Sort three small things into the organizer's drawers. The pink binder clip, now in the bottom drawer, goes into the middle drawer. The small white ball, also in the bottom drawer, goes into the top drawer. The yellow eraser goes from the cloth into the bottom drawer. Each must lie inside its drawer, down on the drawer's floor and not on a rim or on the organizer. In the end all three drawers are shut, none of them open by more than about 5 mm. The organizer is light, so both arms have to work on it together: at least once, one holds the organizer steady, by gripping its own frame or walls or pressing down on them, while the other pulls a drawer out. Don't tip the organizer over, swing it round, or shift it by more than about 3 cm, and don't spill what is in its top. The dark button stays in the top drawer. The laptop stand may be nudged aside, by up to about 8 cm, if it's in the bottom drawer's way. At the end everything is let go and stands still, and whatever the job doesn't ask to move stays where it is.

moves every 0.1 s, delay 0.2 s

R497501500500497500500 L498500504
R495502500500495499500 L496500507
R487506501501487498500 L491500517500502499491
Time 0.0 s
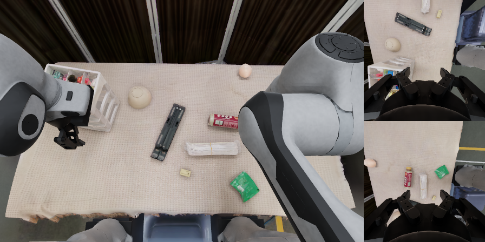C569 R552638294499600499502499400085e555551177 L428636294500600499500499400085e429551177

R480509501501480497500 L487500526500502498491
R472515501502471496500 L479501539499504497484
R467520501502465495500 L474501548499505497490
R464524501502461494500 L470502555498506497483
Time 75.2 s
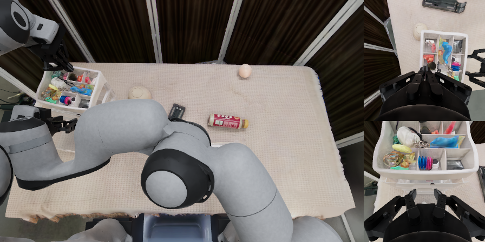C569 R389675316512580559598499481053e498599265 L396650358514599501483504402001e422552247

R499499470499502501508 L501536488495502499499
R499499478498502502508 L501536488495502499499
R500499484498502502508 L501536488495502499499
R499499487498502502508 L501536488495502499499
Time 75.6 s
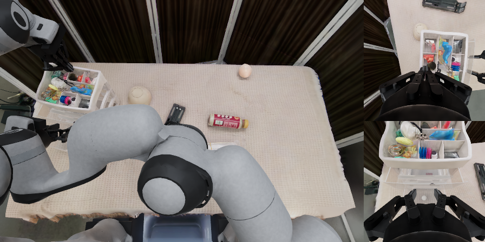C569 R388675310513579560598498481053e496598263 L396650358514599501483504402001e422552247

R499499488498502502508 L501537488495502499499
R498499488498502502508 L501537488495502499499
R498499488498502502508 L501537488495502499499
R497499488498502502496 L501537488495502499499
R497499488498502502500 L501537488495502499499
R496499488498502502500 L501537488495502499499
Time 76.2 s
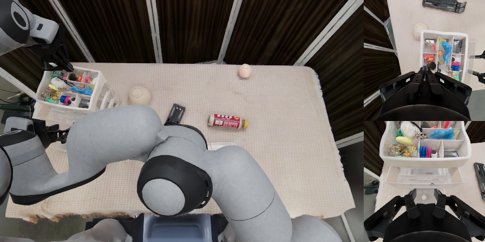C569 R388675310513579560598498481053e496597263 L396650358514599501483504402001e422552247

R495501488497501502500 L501537488495502499499
R495507487496501501500 L502537489495502499499
R496513486495500501500 L502537490495502499499
R500500500500500500500 L502537490495502499499
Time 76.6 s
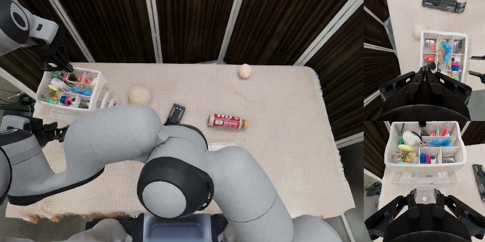C569 R388671310513578562598500480049e497596262 L396650357514599501483504402001e422552247

R500500500 L502537490495502499499
R500502499 L502537490495502499499
R499508494 L502537490495502499499
R498514491497499500500 L502537490495502499499
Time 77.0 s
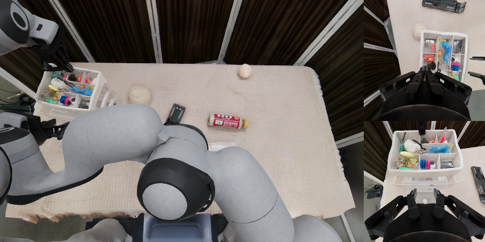C569 R388667313513576564598501479049e497595262 L396650357514599501483504402001e422552247

R498518490496499500500 L502537490495502499499
R498519489496498500500 L502537489495502499499
R497518489496498500500 L502537489495502499499
R497516490496499500500 L502537489495502499499
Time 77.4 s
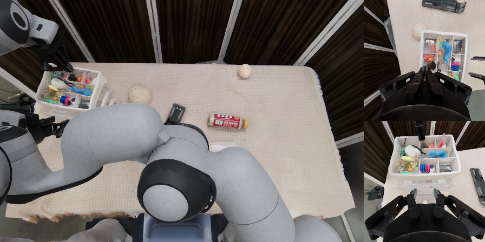C569 R388666313514575564598501479049e497595262 L396650357514599501483504402001e422552247

R496511493496499501500 L502537489495502499499
R496506495497500501500 L502537489495502499499
R497502498 L502537489495502499499
R498499499 L502537489495502499499
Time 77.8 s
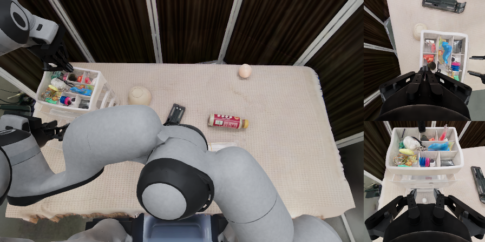C569 R388671311513576563598499480049e496596262 L396650357514599501483504402001e422552247

R498498500 L502537490495502499499
R499498500 L502537490495502499499
L502537490495502499499
L502537490495502499499
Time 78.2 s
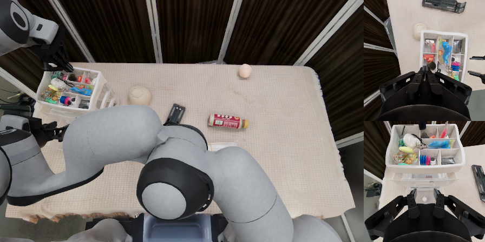C569 R388670310513577562598500480049e496596262 L396650357514599501483504402001e422552247

L502537490495502499499
L502537490495502499499
L502537490495502499499
R500502498498499500494 L502537490495502499499
R499503495496499500494 L502537490495502499499
R499509493494498500485 L502537490495502499499
R498513492493497500490 L502536490495502499499
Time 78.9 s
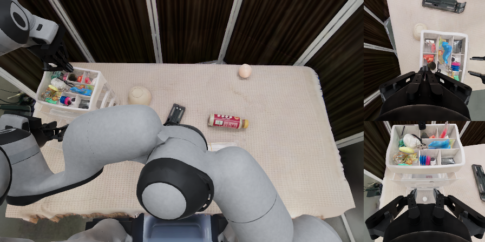C569 R388671310513578561598500479043e496596262 L396650357514599501483504402001e422552247

R499518496495497500491 L502536490495502499499
R500521500496498500500 L502536490495502499499
R501519503 L502536490495502499499
R501515505 L502536490495502499499
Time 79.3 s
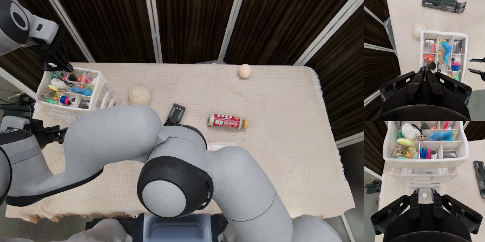C569 R387675308512581557598499480031e496597263 L396650357514599501483504402001e422552247

R501508505 L502536490495502499499
R500503505 L502536490495502499499
R499499504 L502536490495502499499
R499498503 L502536490495502499499
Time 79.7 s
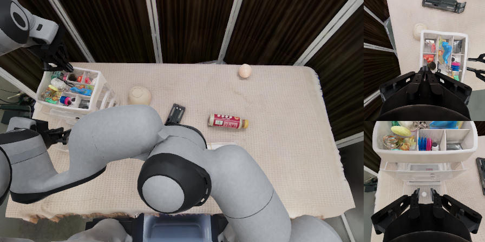C569 R388679308512582555598499480031e496599264 L396650357514599501483504402001e422552247

R499499503 L502536490495502499499
R499499503 L502536490495502499499
R500499503 L502536490495502499499
R500499503 L502536490495502499499
R500499503 L502536490495502499499
R501499503 L502536490495502499499
R501499502 L502536490495502499499
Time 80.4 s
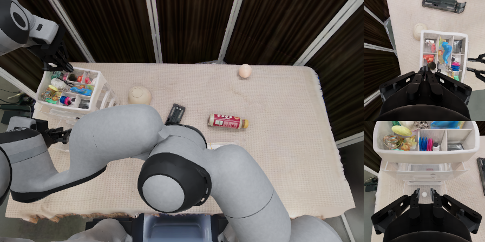C569 R387679308512583555598499481031e496599264 L396650357514599501483504402001e422552247

L502536490495502499499
L502536490495502499499
L502536490495502499499
L502536490495502499499
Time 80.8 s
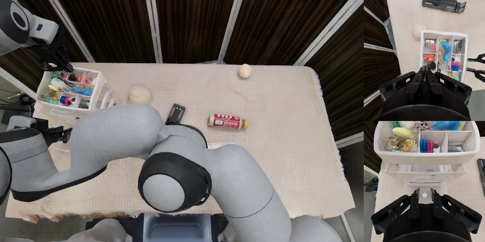C569 R387678309512582556598499481031e497599264 L396650357514599501483504402001e422552247

R501499501 L502536490495502499499
R501497503502500500500 L502536490495502499499
R501494508 L502536490495502499499
R502491511503500500500 L502536490495502499499
R502490513503500500500 L502536490495502499499
R502490513503500500500 L502536490495502499499
R502491512 L502536490495502499499
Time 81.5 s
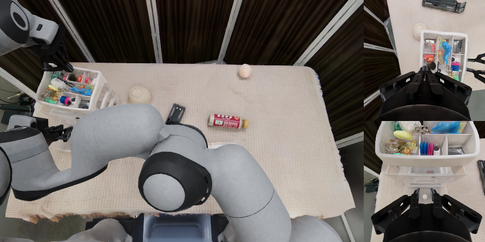C569 R387678311511581558598499481031e497599264 L396650357514599501483504402001e422552247

R503492511 L502536490495502499499
R503493510 L502536490495502499499
R504493510 L502536490495502499499
R503494509 L502536490495502499499
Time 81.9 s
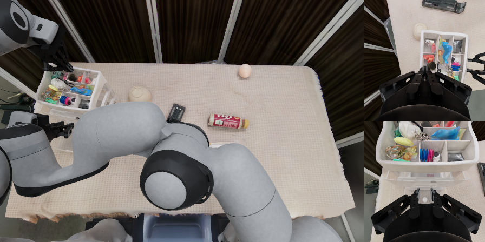C569 R388677314511580558598500482031e498599265 L396650357514599501483504402001e422552247

R503494507 L502536490495502499499
R502495505 L502536490495502499499
R501495503 L502536490495502499499
R501495502 L502536490495502499499
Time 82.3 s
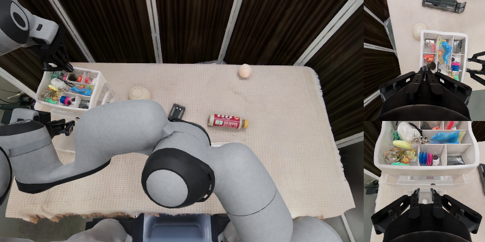C569 R389676316511580558598500481031e498599266 L396650357514599501483504402001e422552247

R501495502 L502536490495502499499
R501495502 L502536490495502499499
R501495502 L502536490495502499499
R501496501 L502536490495502499499
R501497500 L502536490495502499499
R501499499 L502536490495502499499
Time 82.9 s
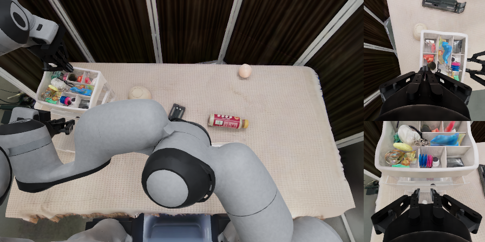C569 R389675317511580559598500481031e498598266 L396650357514599501483504402001e422552247

R500499498 L502536490495502499499
R500500498 L502536490495502499499
L502536490495502499499
R501501498 L502536490495502499499
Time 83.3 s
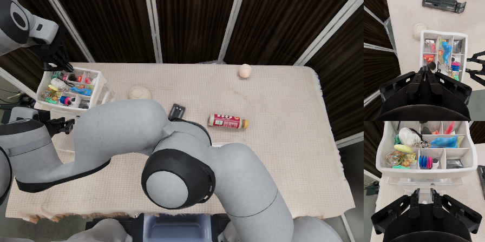C569 R389675317511579560598500482031e498598265 L396650357514599501483504402001e422552247

R501501499 L502536490495502499499
R501502499 L502536490495502499499
R501502499 L502536490495502499499
L502536490495502499499
L502536490495502499499
L502536490495502499499
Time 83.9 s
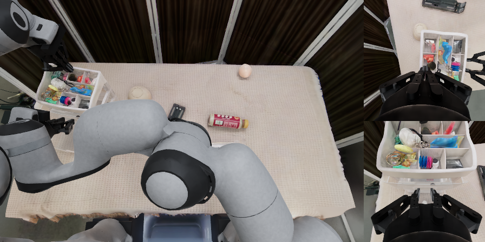C569 R389675316511580560598500482031e498598265 L396650357514599501483504402001e422552247

R500500500500501500531 L502536490495502499499
R500500500500501500531 L502536490495502499499
R500500500500501500528 L502536490495502499499
R500500500500501500518 L502536490495502499499
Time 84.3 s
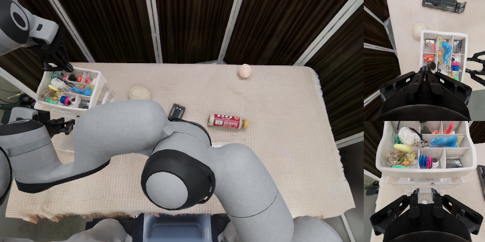C569 R389675316511580559598500482044e498598265 L396650357514599501483504402001e422552247

R500500500500500500509 L502536490495502499499
R499497501500500500508 L502536490495502499499
R499496501501500500507 L502536490495502499499
R499496501501500500507 L502536490495502499499
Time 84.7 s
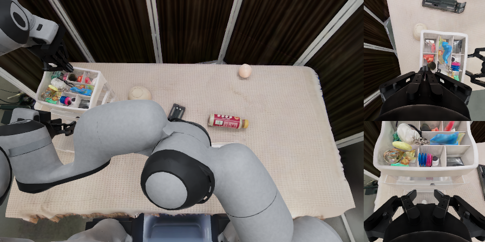C569 R389676316512580559598499481054e498598265 L396650357514599501483504402001e422552247

R499496501500500500508 L502536490495502499499
R499496501500500500508 L502535491495502499499
R499497501500500500508 L502535491495502499499
R499497501500500500508 L502535491495502499499
R499497501500500500508 L502536490495502499499
R499498500500500500508 L502536490495502499499
R500498498500500500508 L502536490495502499499
R501498496500500501508 L502535491495502499499
R502498492500500501508 L502535491495502499499
R504498487500500501508 L502535491495502499499
R503499479500500501508 L502535491495502499499
R502499473500501500508 L502535491495502499499
R502499473501501500508 L502535491495502499499
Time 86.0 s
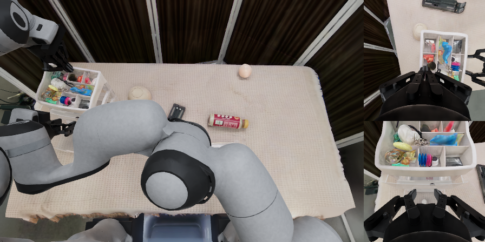C569 R389675314512580558598499482053e498598265 L396650357514599501483504402001e422552247

R502499474501501500508 L502535491495502499499
R502499481501501500508 L502535491495502499499
R503499487501501500508 L502535491495502499499
R503499493501501500508 L502535491495502499499
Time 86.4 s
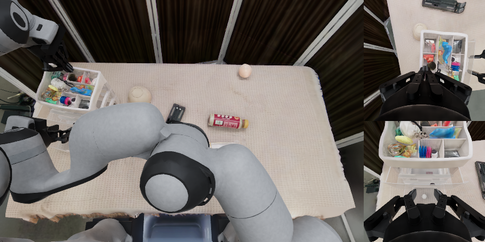C569 R388675308512581558598499482053e497597264 L396650357514599501483504402001e422552247

R503499495501501500508 L502535491495502499499
R502499496501501500508 L502535491495502499499
R502499496501501500508 L502535491495502499499
R501499496501501500508 L502536490495502499499
R501499497501501500508 L502536490495502499499
R500499497501501500496 L502536490495502499499
R499499497 L502536490495502499499
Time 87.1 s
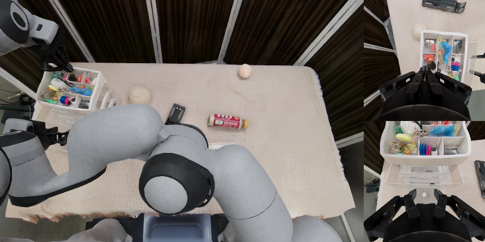C569 R388675307512581558598499481053e497597263 L396650357514599501483504402001e422552247

R499499497 L502536490495502499499
R499500497 L502536490495502499499
R500504497 L502536490495502499499
R500505498 L502536490495502499499
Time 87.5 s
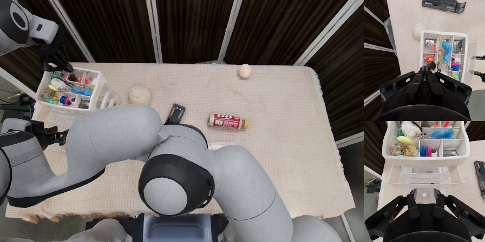C569 R387674307512580559598500481049e497597263 L396650357514599501483504402001e422552247

R500505498 L502536491495502499499
R500505498 L502535491495502499499
R500505498 L502535491495502499499
R500505498 L502536491495502499499
R500505498 L502536491495502499499
R500505498 L502536491495502499499
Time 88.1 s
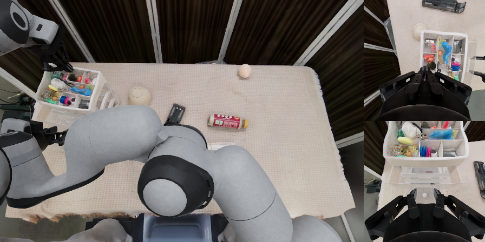C569 R387674307512580559598499481049e496597263 L396650357514599501483504402001e422552247

R500505498 L502536491495502499499
R500504499 L502535491495502499499
R501503500 L502535491495502499499
R501502501 L502535491495502499499
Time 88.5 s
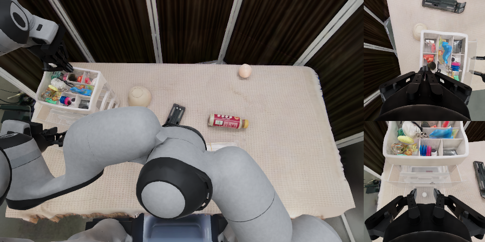C569 R387674306513580559598499481049e496597262 L396650357514599501483504402001e422552247

R500502501 L502535491495502499499
L502535491495502499499
L502535491495502499499
R500502501499500501487 L502535491495502499499
R501502501500500500487 L502535491495502499499
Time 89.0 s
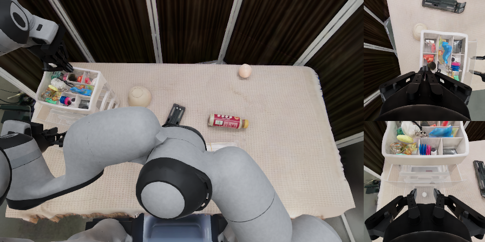C569 R387675306512580559598499480049e496597262 L396650357514599501483504402001e422552247

R501503500500500500490 L502535491495502499499
R501504499 L502535491495502499499
R500509499 L502535491495502499499
R500514500 L502535491495502499499
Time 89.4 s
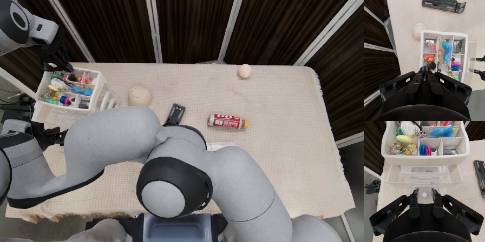C569 R387675307512580559598499480036e496597263 L396650357514599501483504402001e422552247

R499522498 L502534491495502499499
R498528496500499500500 L502534491495502499499
R497533495501499500505 L502534491495502499499
R496535495502499500505 L502534491495502499499
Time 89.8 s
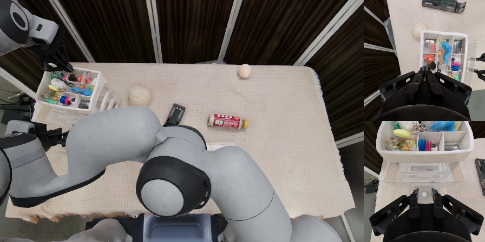C569 R387680306512581558598499480036e496599263 L396650357514599501483504402001e422552247

R496537500504499500515 L502534491495502499499
R496538504505499500512 L502534491495502499499
R496538509505499500516 L502534491495502499499
R496536511504499500507 L502534491495502499499
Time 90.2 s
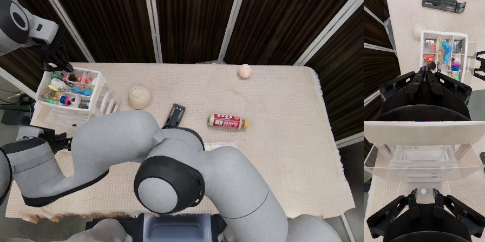C569 R388691305513581557598499480053e494604264 L396650357514599501483504402001e422552247

R495530511503499500506 L502534491495502499499
R495525510 L502534491495502499499
R494518508503499501500 L502534491495502499499
R493513506503499501500 L502534491495502499499
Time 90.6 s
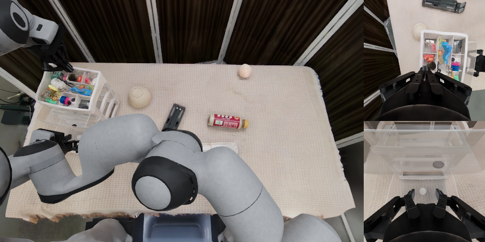C569 R389702307513580558598499480060e493609264 L396650357514599501483504402001e422552247

R493508504503499501500 L502533491495502499499
R493505504503499500500 L502533491495502499499
R493503503503499500500 L502533492495502499499
R493502503504499500500 L502533492495502499499
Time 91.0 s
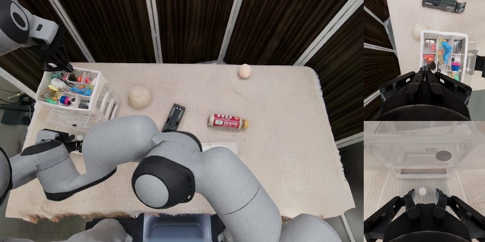C569 R389705308513581558598499480060e493611264 L396650357514599501483504402001e422552247

R493501503504499500500 L502533492495502499499
R494500503504499500500 L502533492495502499499
R494500503503499500500 L502533492495502499499
R494500504503499500500 L502533492495502499499
